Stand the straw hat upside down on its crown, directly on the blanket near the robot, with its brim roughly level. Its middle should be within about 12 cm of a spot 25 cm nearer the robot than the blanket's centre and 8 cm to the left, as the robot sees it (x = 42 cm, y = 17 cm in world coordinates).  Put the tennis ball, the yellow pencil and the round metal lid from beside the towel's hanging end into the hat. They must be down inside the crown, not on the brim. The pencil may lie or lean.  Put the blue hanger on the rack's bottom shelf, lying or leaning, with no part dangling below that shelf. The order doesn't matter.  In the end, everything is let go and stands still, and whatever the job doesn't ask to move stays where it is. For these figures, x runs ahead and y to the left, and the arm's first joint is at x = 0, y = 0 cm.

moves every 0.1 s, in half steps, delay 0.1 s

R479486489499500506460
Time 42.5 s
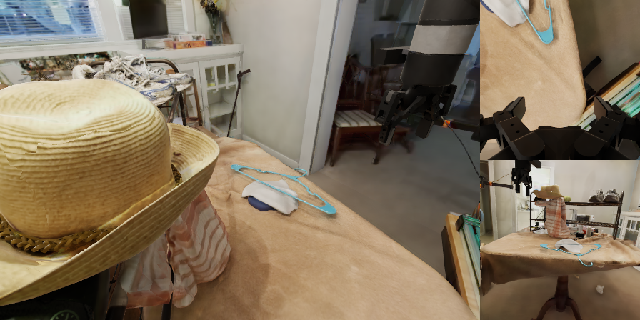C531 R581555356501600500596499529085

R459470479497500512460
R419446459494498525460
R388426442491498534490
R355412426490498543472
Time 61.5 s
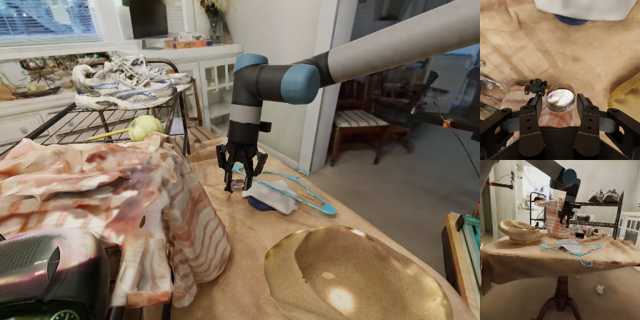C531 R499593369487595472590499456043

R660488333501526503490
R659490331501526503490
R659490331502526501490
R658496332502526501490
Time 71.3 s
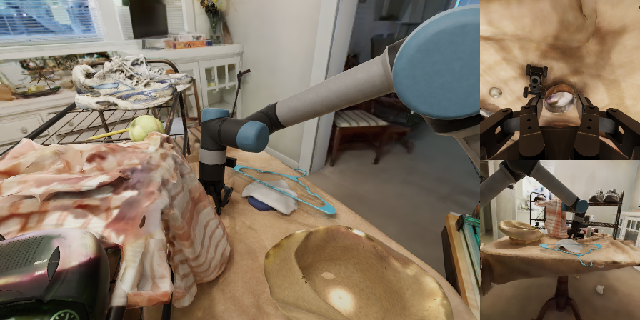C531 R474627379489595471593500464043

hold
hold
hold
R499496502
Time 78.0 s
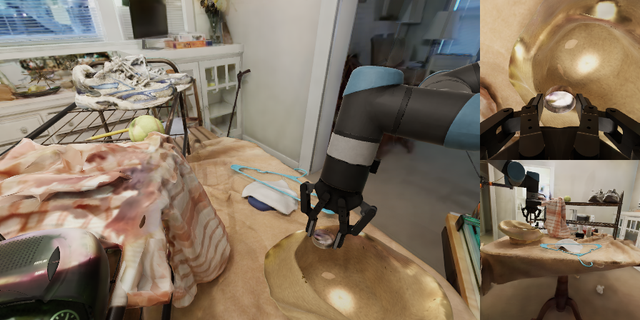C531 R541595326481595476579500439041

R527644467500510500490
R515646483
R508628491
R505610496
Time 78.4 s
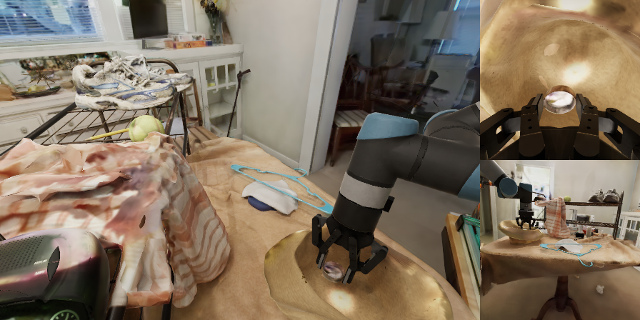C531 R545611321480595477576500435041

R504576498
R503548499
R500526500
R500512500
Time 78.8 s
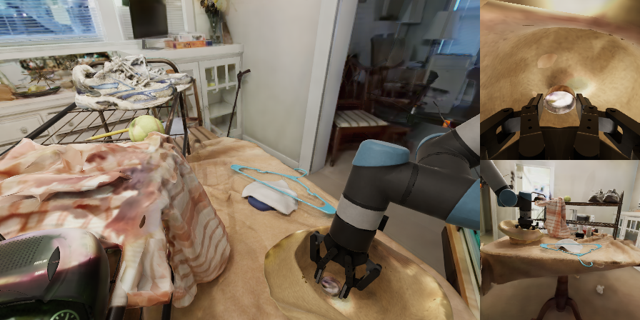C531 R546622320480595477575500434041

R500504500
hold
R500496500
R500494500
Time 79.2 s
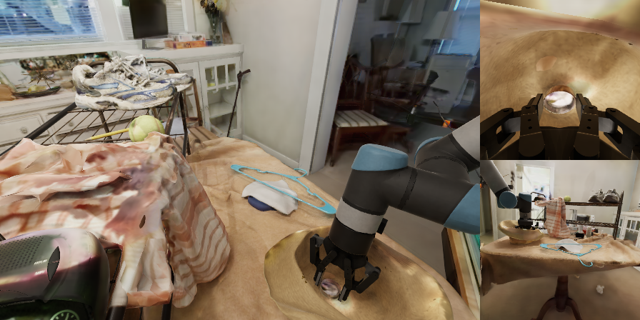C531 R546624320480595477575500434041

R500494500
R499494502
R499496502
R497496501
R497498501
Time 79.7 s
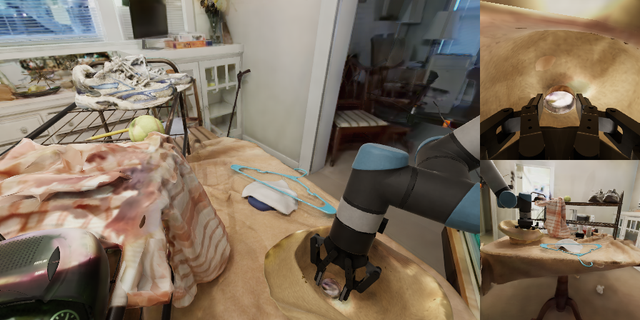C531 R546623320480595477575499434041

hold
hold
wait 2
R500502500500500500514
R502502501500500500511
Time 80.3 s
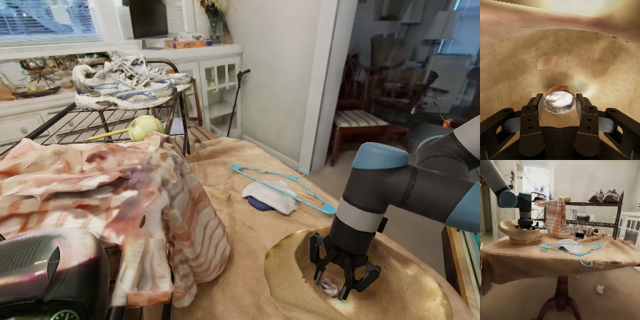C531 R545623320480595477575500434041

R500478500500500500511
R500454500500500500511
R500408500500500500508
R500370500
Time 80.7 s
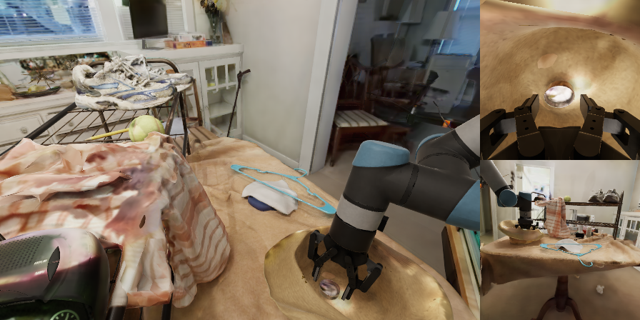C531 R545621320480595477575500434052

R500332500500498500500
R500308500502496501500
R493292503506486501500
R485284505510476504500
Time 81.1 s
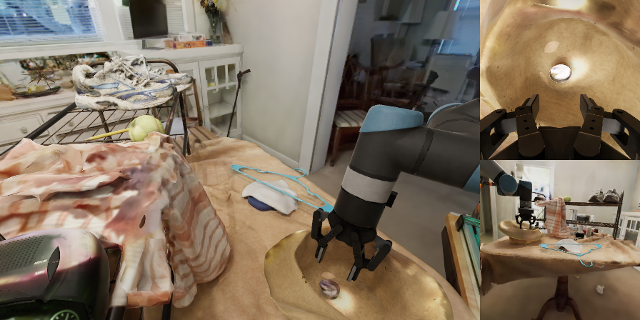C531 R545603321480595477576500435052

R476280509516460505500
R468280510520450505500
R461280513525442506500
R456280515526436507500
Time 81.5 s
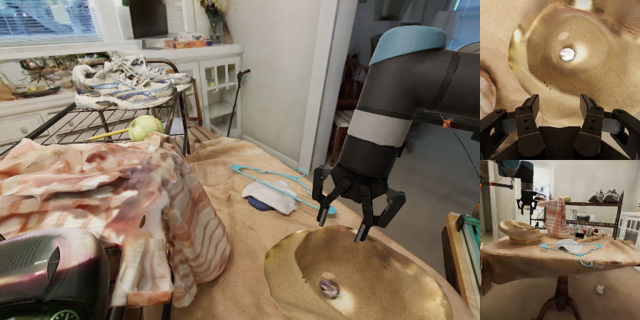C531 R542577322481596480584505446052

R441286520527434505500
R429292524529432506500
R402312533529430506500
R380330541529430506500
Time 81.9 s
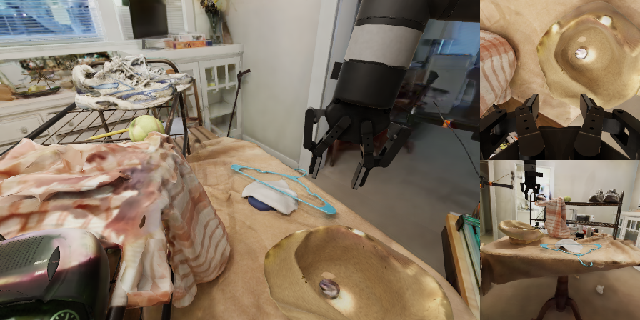C531 R535551325483598486595512471052

R352364552527432505500
R332392558526436507500
R314428564525440506500
R302456568523446505500
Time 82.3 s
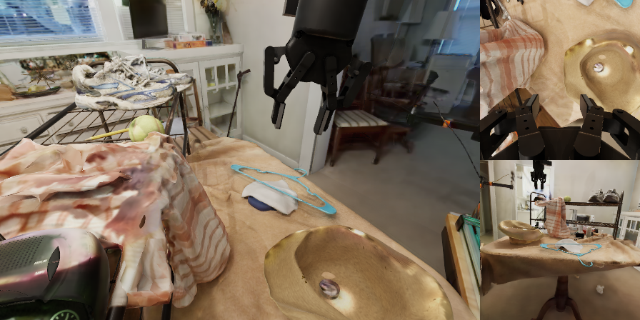C531 R518533331483598493599517501052

R295480568521450504500
R291494571518454504500
R291502571518454504500
R291506571517456503500
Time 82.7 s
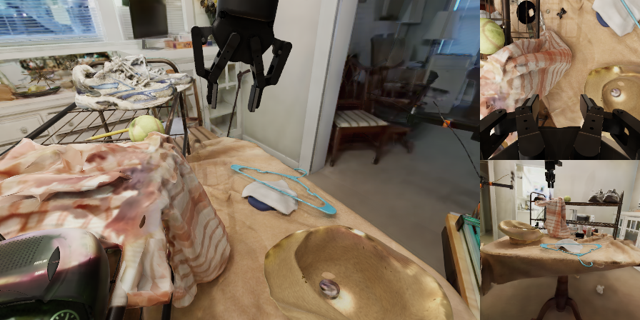C531 R494529339482598498596518523052

R305508567517458503500
R320508562515462502500
R353508550513468501500
R383508540511476502500
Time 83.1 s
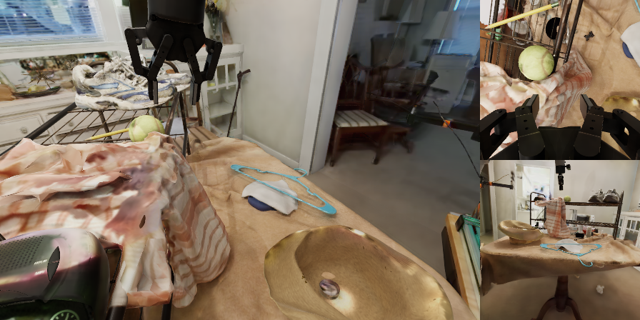C531 R467529348480598502589517542052

R423508525507484500500
R453506515504490500500
R476506509501494498500
R488504504
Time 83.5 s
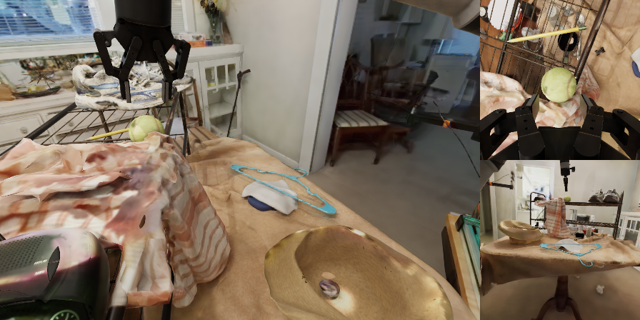C531 R459529351479598504586516548052

R494504501
R497504501
hold
hold
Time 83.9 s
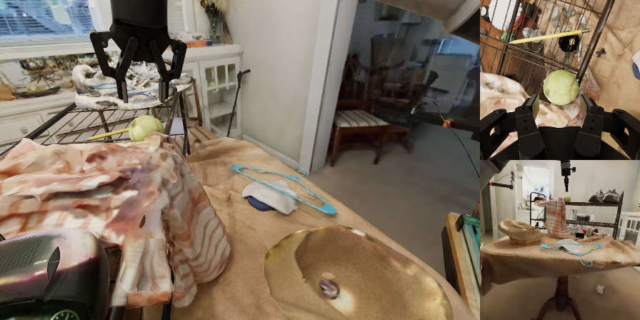C531 R457530351480598504586516549052

hold
hold
hold
hold
R497526501502494501533
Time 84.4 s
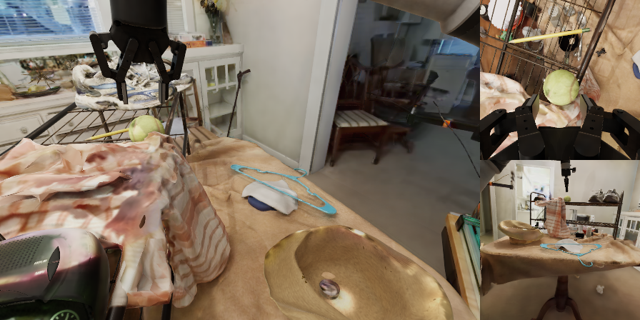C531 R457530351480598503586516549052

R493552503503488502533
R489574503504486500533
R486584503504484500533
R486582503504488500519
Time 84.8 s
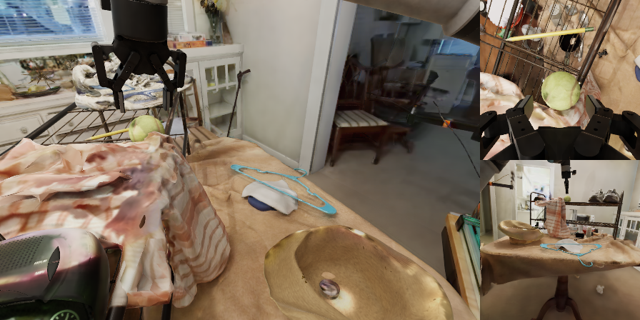C531 R456536352480598503584515552073

R486576503502492501500
R492554502
R494534501
R497518501
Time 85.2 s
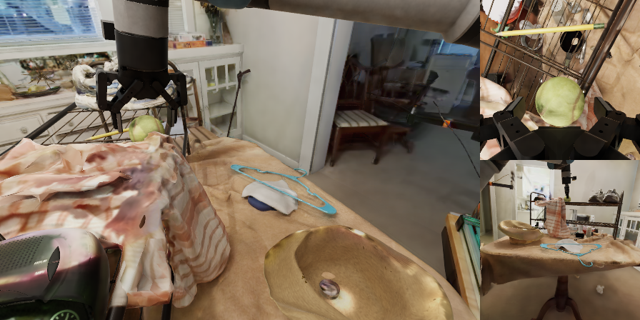C531 R455546352480598504582515556085

R500506500
hold
hold
hold
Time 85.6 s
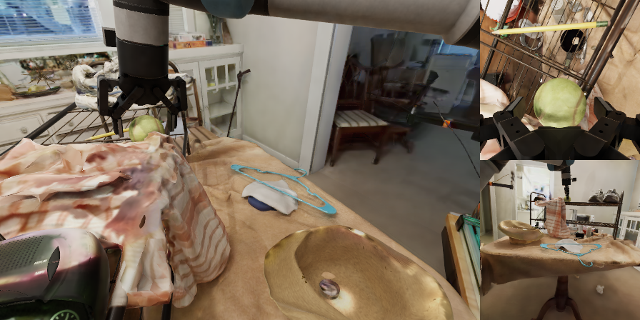C531 R455547352480598503581515556085

R500496500
R500494500
R500496500
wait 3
R500498500500500500460
R500498500500500500460
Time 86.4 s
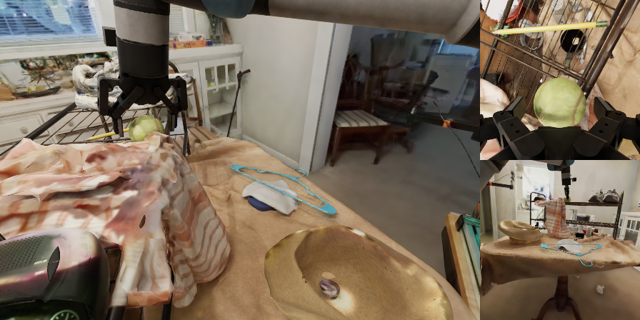C531 R455547352480598504581515556085

R500498500500500500460
hold
R507476500500500500460
R514450497500500500460
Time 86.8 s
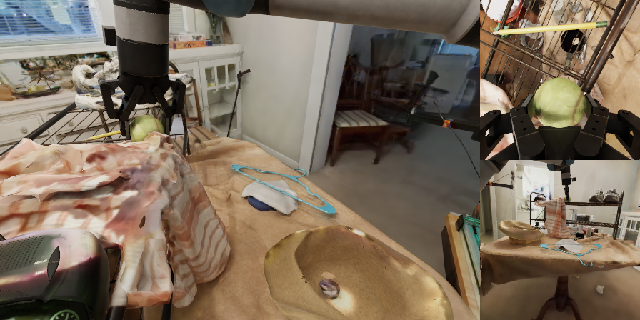C531 R455547352479598504581515556060

R543416487501496498460
R570388478501494498460
R618402462502480497490
R656426446503468492490
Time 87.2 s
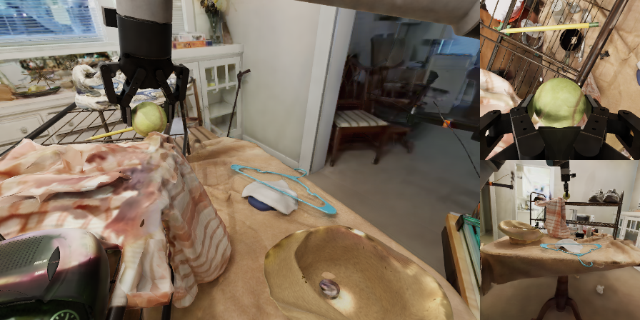C531 R460536350480598503580514558060

R687456435504458490490
R705480427503450488490
R716494422503446488490
R719500420503444488490
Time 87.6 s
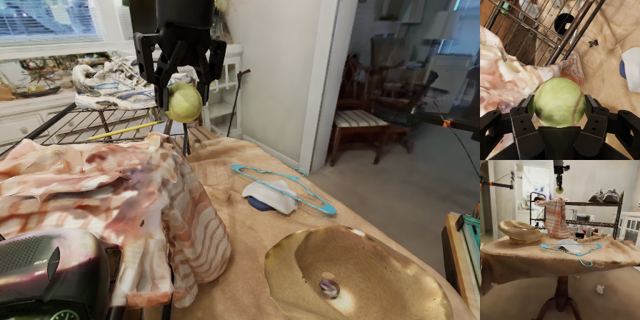C531 R479530343483598502571511569060

R720504418503442488490
R720506418503442488490
R719520420503442488490
R718534421504442486490
